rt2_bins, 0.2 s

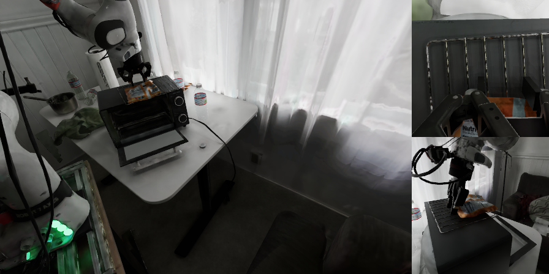R 419 369 227, 5 32 -95, 99 -17 -1, 49. Camera 197 -503 565, 42 65 -63, 81 -59 -7

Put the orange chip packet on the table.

0 127 123 128 128 128 126 110
